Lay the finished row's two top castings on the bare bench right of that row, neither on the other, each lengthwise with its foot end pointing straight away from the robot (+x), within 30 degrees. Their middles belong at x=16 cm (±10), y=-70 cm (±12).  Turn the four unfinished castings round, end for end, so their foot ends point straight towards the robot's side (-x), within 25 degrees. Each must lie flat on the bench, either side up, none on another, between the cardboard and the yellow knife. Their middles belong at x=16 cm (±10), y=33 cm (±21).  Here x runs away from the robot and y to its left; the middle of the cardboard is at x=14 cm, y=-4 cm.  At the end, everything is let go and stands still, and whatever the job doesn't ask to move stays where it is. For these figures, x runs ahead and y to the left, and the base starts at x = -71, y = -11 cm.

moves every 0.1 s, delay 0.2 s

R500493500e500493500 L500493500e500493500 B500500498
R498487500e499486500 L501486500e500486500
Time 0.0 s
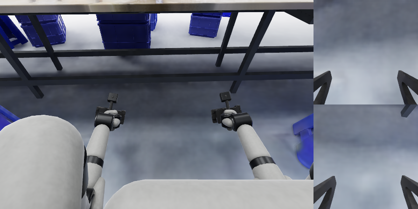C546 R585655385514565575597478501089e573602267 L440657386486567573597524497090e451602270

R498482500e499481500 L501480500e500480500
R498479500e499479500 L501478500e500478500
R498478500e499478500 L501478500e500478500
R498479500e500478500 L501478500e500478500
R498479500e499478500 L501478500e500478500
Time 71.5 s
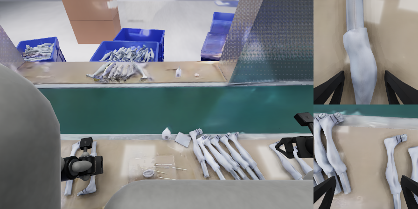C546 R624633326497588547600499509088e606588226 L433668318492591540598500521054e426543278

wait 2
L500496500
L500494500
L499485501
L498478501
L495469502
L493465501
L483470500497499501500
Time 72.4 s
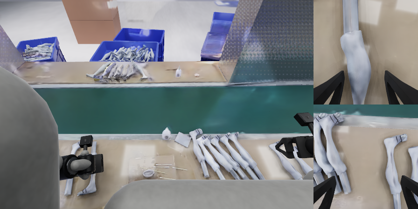C546 R624633326497588547600499509088e606588226 L435663318494591541598498520054e425539277

L474477502496498501500
L459487503494498500500
L449494503492497499500
L447496504492497500500
L455497504492498499500
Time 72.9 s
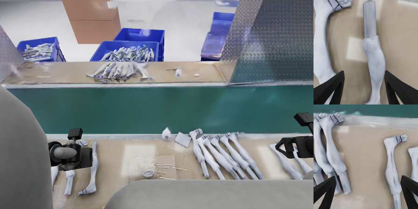C546 R624633326497588547600499509088e606588226 L424654318494594534598499520054e423529273

L471498502494498499500
L482498502497498499500
L498499499498500498500
hold
hold
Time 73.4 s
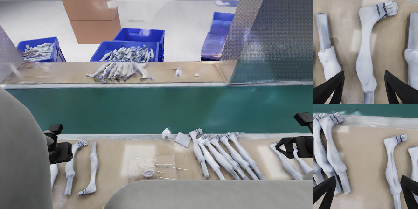C546 R624633326497588547600499509088e606588226 L406653320494596526598501522054e423529273

L501499498
L501499498
hold
hold
hold
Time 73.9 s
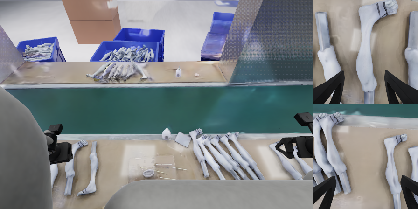C546 R624633326497588547600499509088e606588226 L406653319494597525598500522054e423529273

hold
L500506500
L500513500
L500524500499499500500
L501531499
L502529500
L503525499
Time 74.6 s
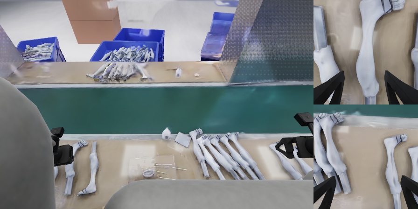C546 R624633326497588547600499509088e606588226 L406659319494597523597501523054e424534275

L501516501
L501510502
L501504502501500499460
L500501502501500499460
L499499502501500500460
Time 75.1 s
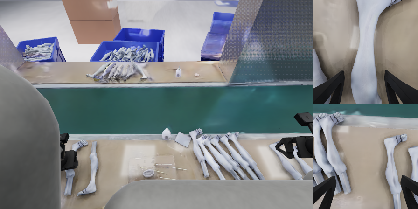C546 R624633326497588547600499509088e606588226 L406668318495597522597500523048e426542279

L499499501500500501467
L499499502500500501467
L499499502501500501467
L500494502
L500490501
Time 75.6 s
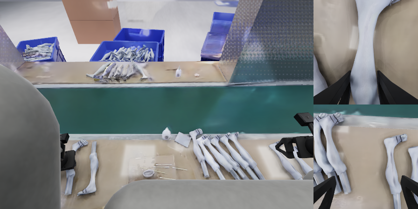C546 R624633326497588547600499509088e606588226 L406669319495597522597499523034e425542278

L499477500
L494465501
L491464502
L492471501
L496484499
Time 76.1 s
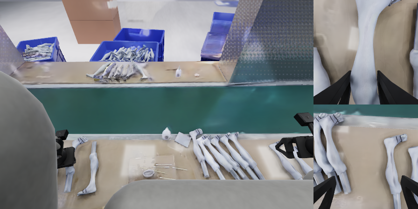C546 R624633326497588547600499509088e606588226 L408661320496597524598498522034e424536277

L497493498
L497497498
L498498497
L497498497
L497497497
L497497499
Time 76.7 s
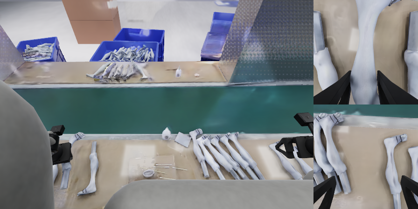C546 R624633326497588547600499509088e606588226 L407656320496597524597499522034e423531274

L499498500
hold
hold
L500498501500504500490
L501497501500508500490
L502496501500518500490
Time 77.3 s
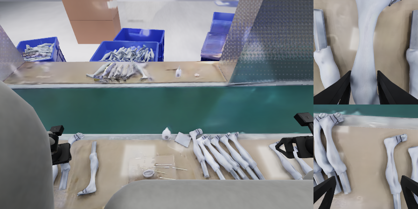C546 R624633326497588547600499509088e606588226 L406655320495597524597500522034e423531274

L505495502500526499490
L505496505500533499490
L505496508501538499490
L506497509502540499490e497500497
L508498507501540499490e495502496
